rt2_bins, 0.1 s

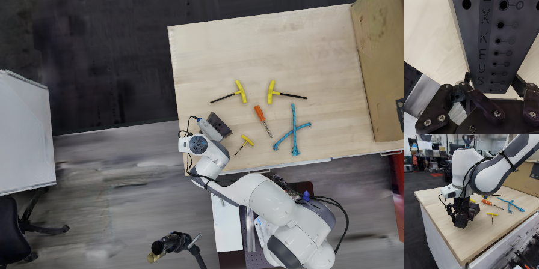R 451 351 45, 3 0 -100, -79 -61 -3, 72. Camera 416 339 1271, 7 -1 -100, -9 -100 0

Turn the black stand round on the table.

0 132 128 128 128 129 114 164
